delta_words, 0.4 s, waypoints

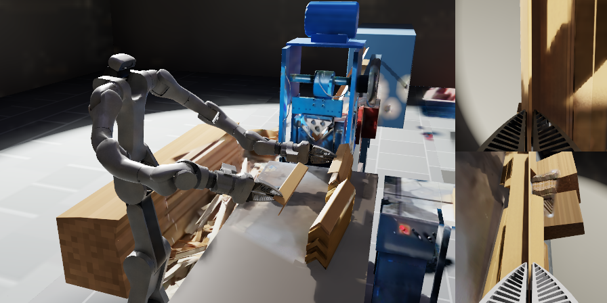R 170 648 1344, 91 34 25, 38 -91 -14, 4. L 476 706 1854, 93 4 -36, -3 100 2, 7. Base. Camera 840, 0 34 94, 100 0 0

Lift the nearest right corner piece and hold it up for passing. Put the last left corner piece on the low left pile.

R right 0 tipaway 0 close 4 L left 5 down 17 away 1 tipaway 1 tipleft 2 close 1 B500500500
